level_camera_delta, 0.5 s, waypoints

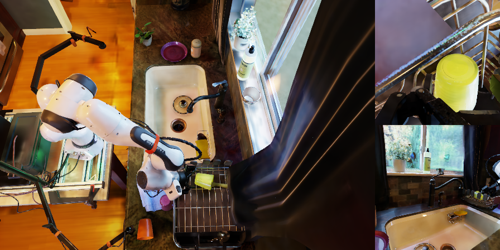R 61 1182 305, 66 73 21, 27 -48 84, 77. Camera 1284, 1 89 46, 100 -2 0

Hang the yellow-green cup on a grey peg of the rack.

R516519502497502502499
